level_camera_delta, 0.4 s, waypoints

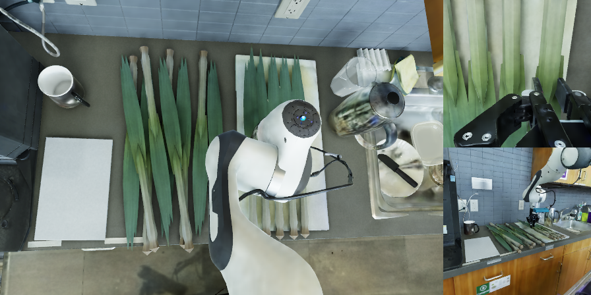R 200 809 140, 0 100 1, -100 0 -2, 23. Camera 998, 14 97 18, 99 -14 0

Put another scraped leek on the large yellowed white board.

R503520499500500500478
